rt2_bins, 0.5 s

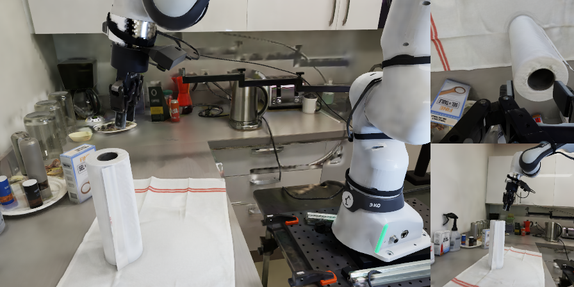R 131 550 571, 5 20 -98, -96 28 1, 48. Camera -520 463 795, 90 -16 -41, -18 -98 0

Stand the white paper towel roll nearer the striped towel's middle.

0 127 128 129 128 129 128 115
